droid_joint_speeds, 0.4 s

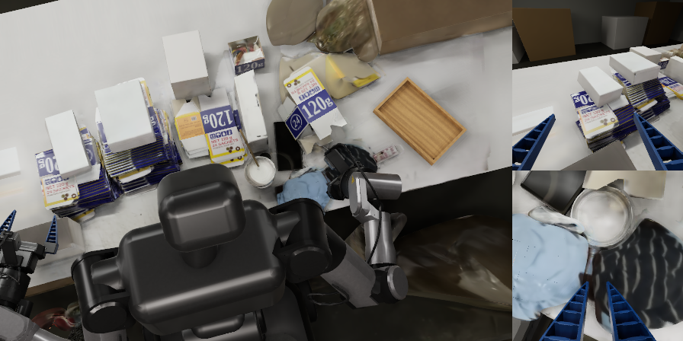R joints 30 -34 -22 -113 125 -68 49, 180 -409 24, 30 15 -94, 42 -91 -1, 23. L joints 27 14 53 -108 -69 -76 -13, 247 408 235, 89 -38 -24, -38 -92 3, 101. Camera -168 -71 1844, 24 -6 -97, -25 -97 0

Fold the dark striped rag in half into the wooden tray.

[-0.02, 0.01, 0.02, 0.03, 0.02, 0.02, -0.01, 0.79, 0.00, 0.00, 0.00, 0.00, 0.00, 0.00, 0.00, 0.00]
